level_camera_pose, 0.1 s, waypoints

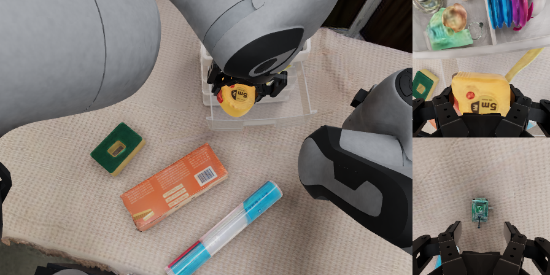R 267 743 209, 0 100 -1, 85 0 -53, 61. L 58 668 328, -23 97 -1, 97 22 -11, 69. Camera 843, 0 94 33, 100 0 0
R567686302500600499585500447061 L515667332477597499597522489069

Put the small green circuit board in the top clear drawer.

R567686302500600500585500447060 L518670333480598499597520490035
